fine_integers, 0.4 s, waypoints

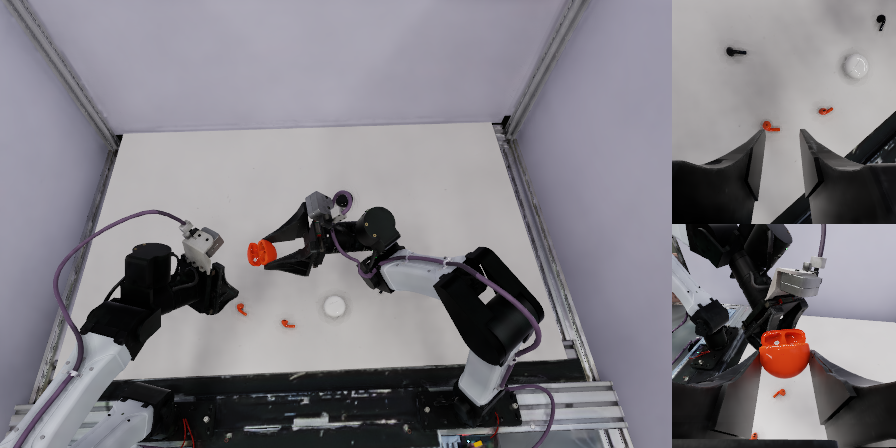R 254 74 248, -14 97 18, 99 14 2, 49. L 233 177 137, 56 -55 -62, -56 -80 21, 35. Camera -83 -31 918, 50 -2 -86, -4 -100 0
25395,7431,24827,-9661,-11422,-11903,4930,23272,17734,13749,24081,-6315,10436,3508

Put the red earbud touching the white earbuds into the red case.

26211,7326,24652,-9791,-11109,-12018,697,22866,21181,11057,27332,1300,7687,3500
